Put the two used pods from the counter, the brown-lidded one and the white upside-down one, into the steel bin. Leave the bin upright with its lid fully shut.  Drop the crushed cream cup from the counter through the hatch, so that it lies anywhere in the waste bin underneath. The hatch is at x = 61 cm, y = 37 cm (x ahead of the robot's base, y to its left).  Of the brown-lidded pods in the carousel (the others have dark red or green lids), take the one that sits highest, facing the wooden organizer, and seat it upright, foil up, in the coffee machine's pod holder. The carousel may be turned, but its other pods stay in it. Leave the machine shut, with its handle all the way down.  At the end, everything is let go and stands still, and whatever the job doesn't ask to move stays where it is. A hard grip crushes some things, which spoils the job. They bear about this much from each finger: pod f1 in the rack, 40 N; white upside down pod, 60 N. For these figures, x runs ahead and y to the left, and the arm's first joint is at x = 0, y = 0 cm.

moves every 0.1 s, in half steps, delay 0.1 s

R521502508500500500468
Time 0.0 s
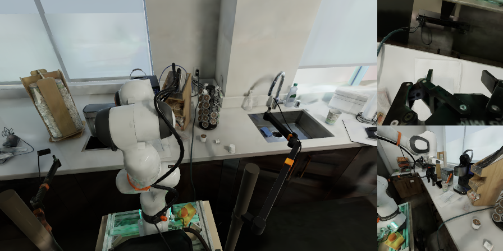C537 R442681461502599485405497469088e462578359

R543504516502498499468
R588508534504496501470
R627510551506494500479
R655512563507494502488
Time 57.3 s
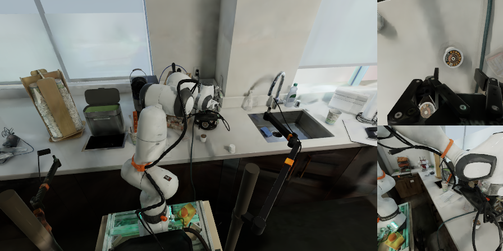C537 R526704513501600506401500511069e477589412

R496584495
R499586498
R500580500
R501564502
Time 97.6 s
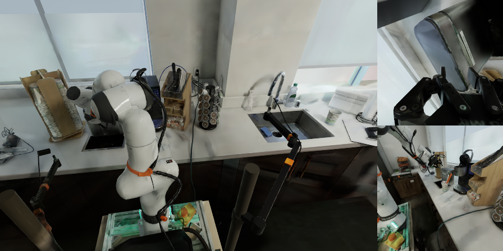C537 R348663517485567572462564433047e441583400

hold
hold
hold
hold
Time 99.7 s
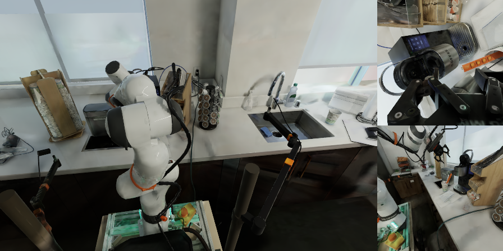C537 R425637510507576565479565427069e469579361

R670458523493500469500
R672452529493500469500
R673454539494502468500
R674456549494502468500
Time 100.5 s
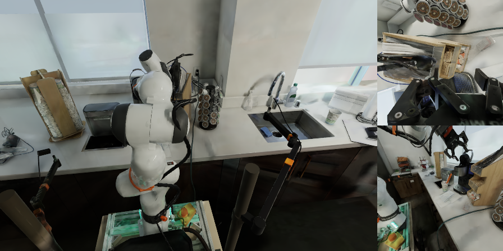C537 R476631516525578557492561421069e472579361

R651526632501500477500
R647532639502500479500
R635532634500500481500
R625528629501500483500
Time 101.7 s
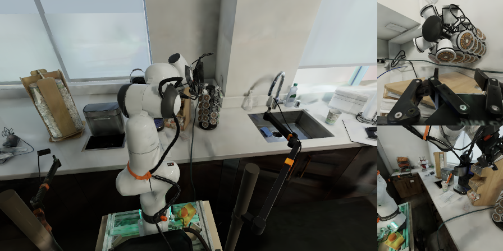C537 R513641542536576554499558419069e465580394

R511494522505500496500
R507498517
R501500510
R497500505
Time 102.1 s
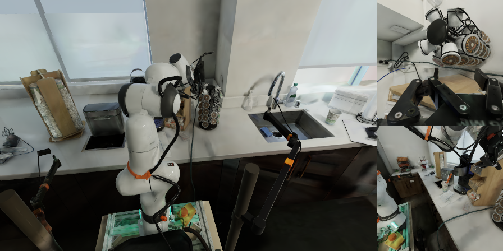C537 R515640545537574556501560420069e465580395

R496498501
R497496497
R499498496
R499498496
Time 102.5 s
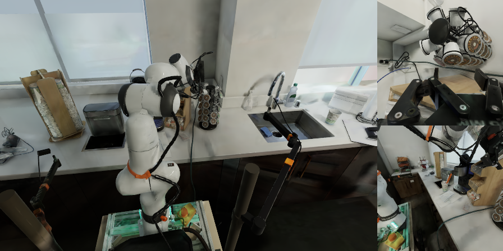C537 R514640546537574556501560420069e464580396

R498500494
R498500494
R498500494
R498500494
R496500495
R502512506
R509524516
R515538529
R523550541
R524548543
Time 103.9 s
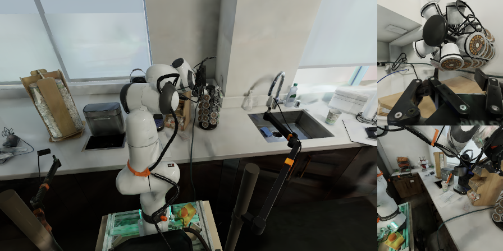C537 R517648550536575555498560420069e463583404

R516514531
R512510526
R510508520500498494500
R507504517500498494500
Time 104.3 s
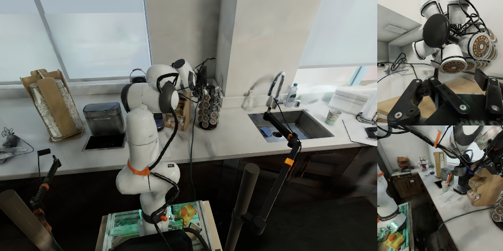C537 R519650552536575555499560420069e463584406

R507502515
R507500515
R506500513
R506502513
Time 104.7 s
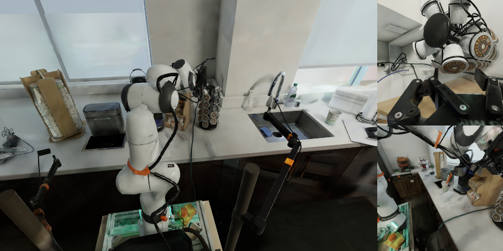C537 R519650553536575556499560420069e463584407

R507502508
R506500505
R506498500
R506498498
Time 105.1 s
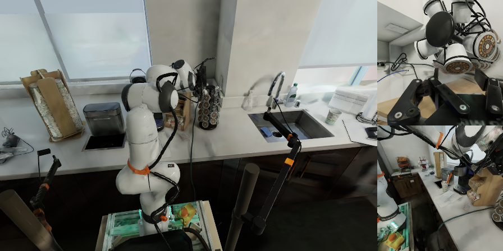C537 R519651555537574556500560420069e462585409

R503498497
hold
hold
hold
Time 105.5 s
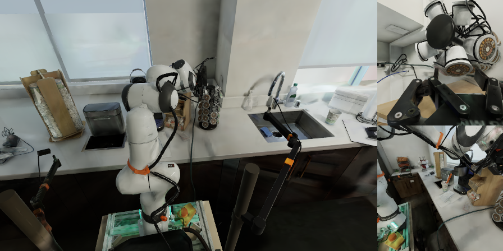C537 R520651555538574556501560420069e462585409

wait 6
R497500497501500502460
R497500497501500502460
R497500497501500502460
R497500497501500502460
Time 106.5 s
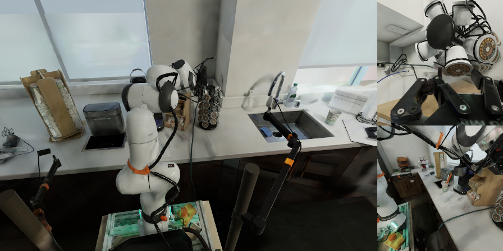C537 R520651555538574556501560420054e462585409

R497500497501500502460
R499500496501500502460
R499500496501500502460
hold
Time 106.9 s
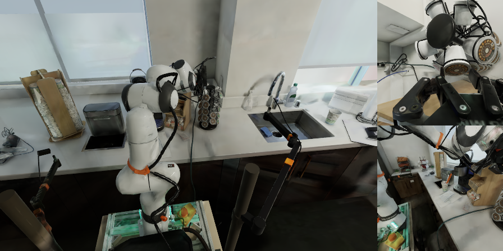C537 R520650555538574556501560420050e462585409

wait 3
R492498494
R483494493
R471488488
R460482485
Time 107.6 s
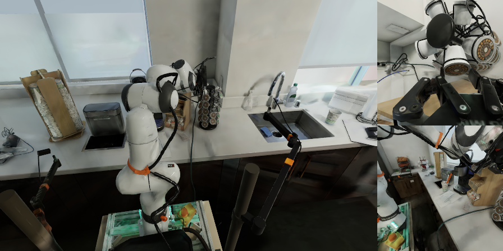C537 R519650554537574556501560420050e462584408

R451474475
R446468466498504501490
R445452444497510509490
R448438424497516518490
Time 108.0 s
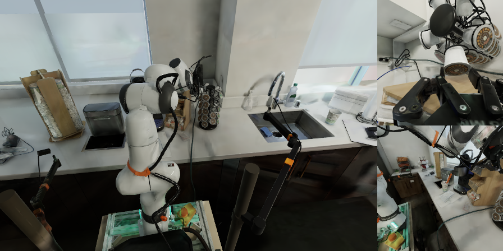C537 R512646552536573558501562421050e463582403

R445418395498526528490
R439404374500532535490
R408412376502540547490
R379424384502544556490
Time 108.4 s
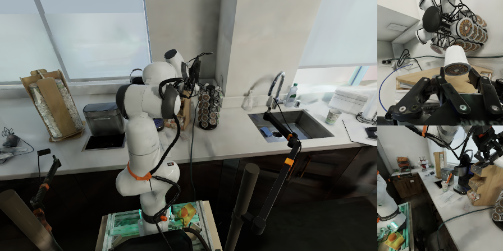C537 R505637543532577555487561422050e465579391

R350452412502548560490
R332474436503550564490
R325490455501552565490
R326496465501554565490
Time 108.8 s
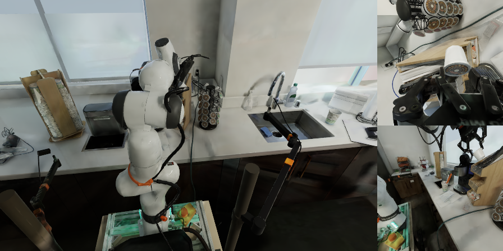C537 R481625528516583553448553432050e468577375

R329500473500554563490
R330500479500554563490
R334510498499550559490
R338518518500548556490
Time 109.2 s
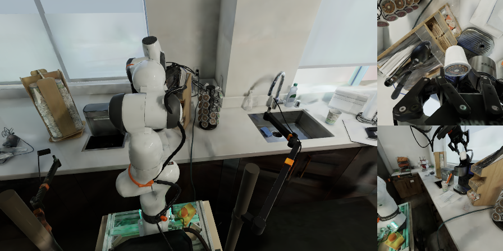C537 R453625525501585552419531450050e466577373

R352536556501540546490
R364554588502536539490
R382564607501528529490
R398564617499524523490
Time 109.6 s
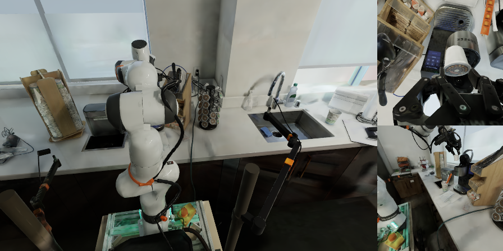C537 R431629529489583554406510466050e463577377

R423546603499518517490
R441530587499516511490
R463512564500510506490
R477500542499508504490
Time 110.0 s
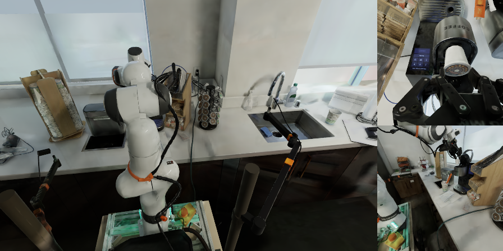C537 R420638540486582555404502473050e457578389

R487494531
R491492524
R492496521
R492498521
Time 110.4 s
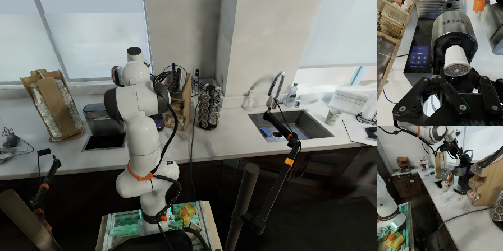C537 R419637542486582556403500475050e456579391

R493502517
R493504512
R496504507
hold
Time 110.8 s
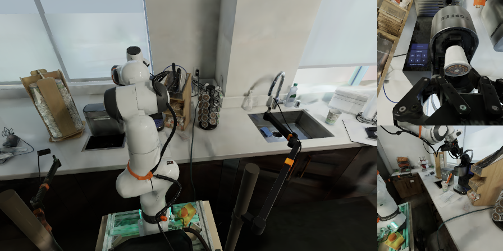C537 R417637545486582556403500476050e455579394

R503498497
R505498494
R504498493
R504500493
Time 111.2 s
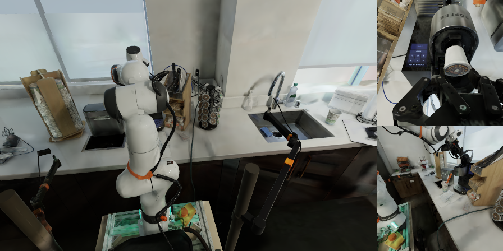C537 R417637545486582555403500476050e454580395

R503500495
R503500495
R503500495
R503500495
R503500495
R502500493
R500500494
R500500494
R501502496
R501504496
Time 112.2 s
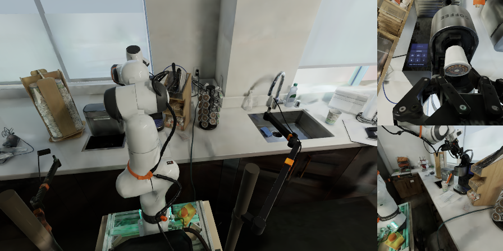C537 R417637545486582555403500476050e455580394

R501504498
hold
hold
hold
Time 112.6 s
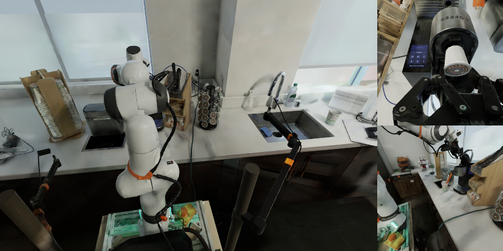C537 R417637544486583555403500476050e455580394

hold
R494510521
R486524538502500501490
R483540547
R482554556
R484560551
R488562543
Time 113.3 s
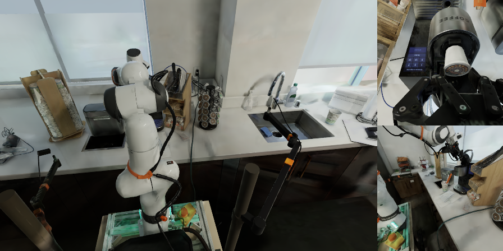C537 R416643546486583554403499477050e453580397

R492550534506498500490
R495540525506498500490
R496542516
R496538514
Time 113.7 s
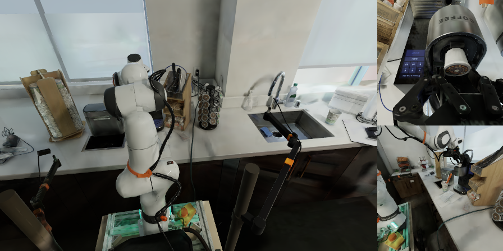C537 R415649549486582555403499477050e452581400

R498534513
R498530513
R498522513
R498516513
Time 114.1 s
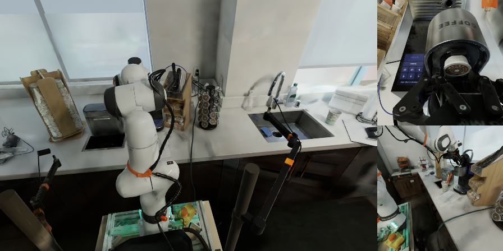C537 R415653549487582555403499477050e451582401

R498512513
R497510511
R497508511
R497504511
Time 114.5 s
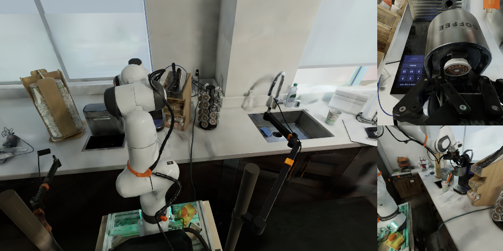C537 R415654550486582556403500477050e451582402

R498500507
R499496504
R499494502
R499494502
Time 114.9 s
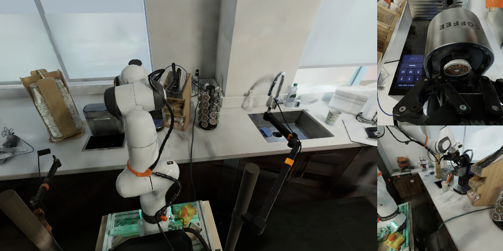C537 R415655551486582556403500476050e451582403

R499496502
R499496502
R499496502
R499496502
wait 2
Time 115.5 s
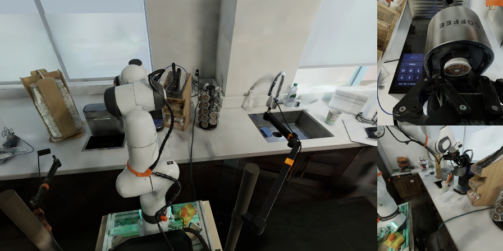C537 R415655551486581557403500476050e451582403

hold
hold
hold
R499502498498500501515
R499502498498500501515
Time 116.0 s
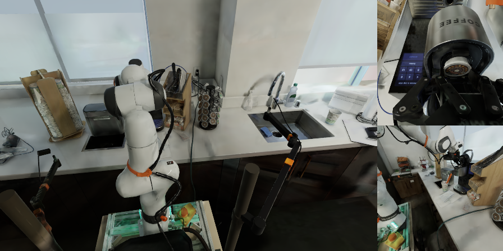C537 R415654551486581557403500476050e451582403

R500502500498500501515
R502502499498500501510
R503488489
R506472479
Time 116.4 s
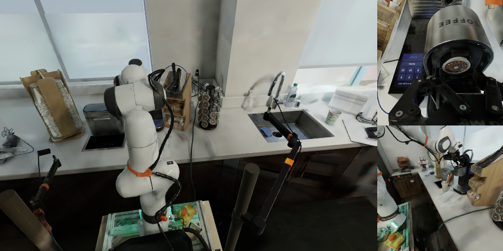C537 R415654551485581556403499476065e451582403

R510454470500500500500
R511438459502500499500
R513406454511500501500
R515384452517500501500
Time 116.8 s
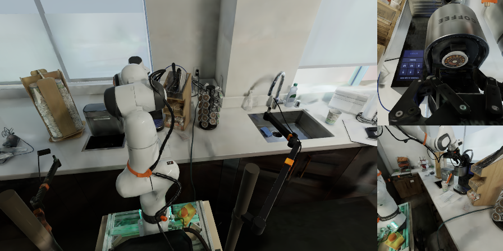C537 R415649550485581557403499476065e452581400

R516376449521502502500
R515378447524502503500
R514408450520504502500
R512436457516504504500
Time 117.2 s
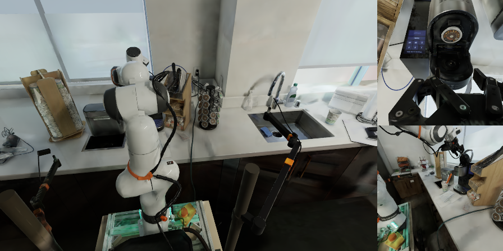C537 R416629547483574565403500475065e455579392

R511470467511506501500
R510494478506506500500
R510506484504506501500
R509508487504504501500
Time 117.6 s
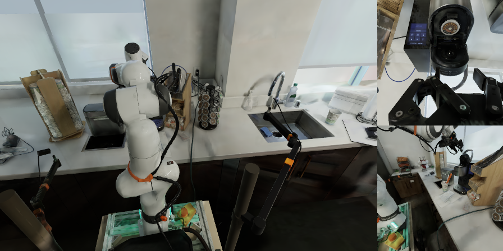C537 R416623544482571568403500475065e457578387

R509506487504504501500
R507504488504504501500
R507502488
R505500488
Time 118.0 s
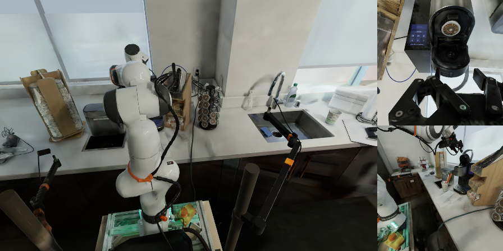C537 R416623544483571568403500476065e457578387

R503498491
R503498495
hold
hold
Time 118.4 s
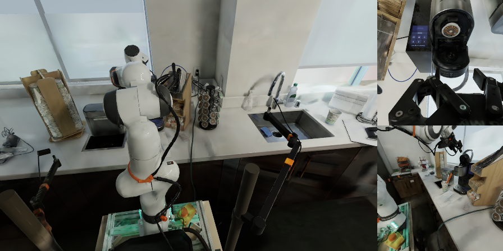C537 R417623542483570569403500477065e458578385

R499500504
R499500504
R499500504
R499500504
R499500504
R499500504
R499500504
R493494525500500500460
R489486545500500500460
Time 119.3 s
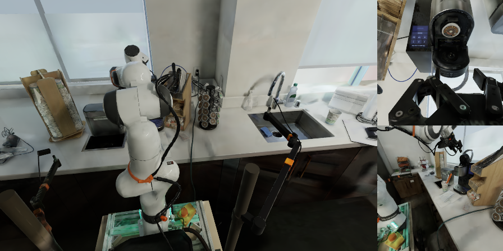C537 R417623542483570569403500477064e458578385

R477468591500500500460
R468454629498500499460
R466456636494498500460
R466462629494498500465
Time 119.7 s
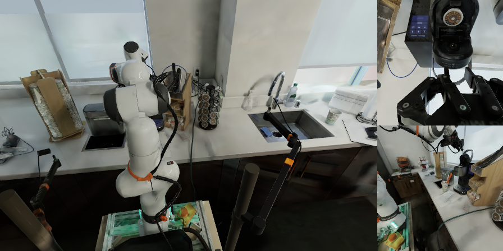C537 R416619551484569570403501478031e455579392

R467466619494496500475
R468468608493496498484
R468468600496494499493
R468466593496494499500
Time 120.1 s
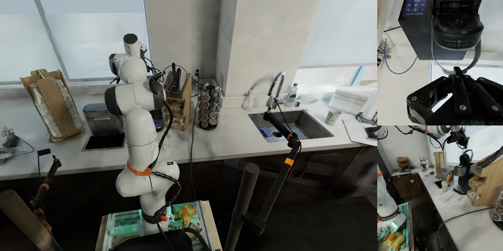C537 R413615566485571569402500479000e450585407

R467470590496494499500
R467470590496494499500
R465490590496492499500
R462510593496492499500
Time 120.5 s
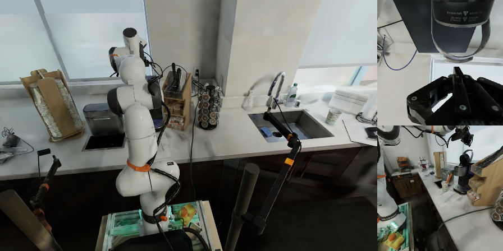C537 R411611577486572568402500480000e446592420

R462540583496492499500
R466558573496492499500
R468562554496492499500
R470554538496492501500
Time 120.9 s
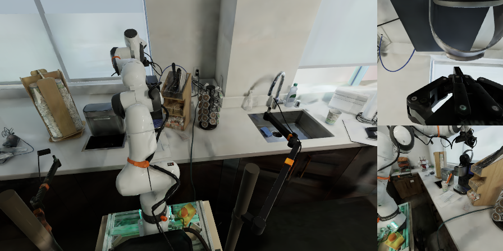C537 R409617588487573567402501480000e443604432

R473538523496492501500
R474526512496492501500
R476512505496492501500
R477502501496492501500
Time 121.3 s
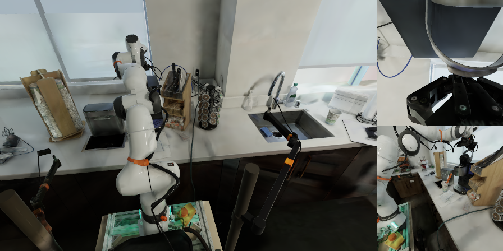C537 R408625592487574566402501480000e442610437

R481494487496492501500
R484490476498492501500
R487488464496492501500
R490486453496492501500
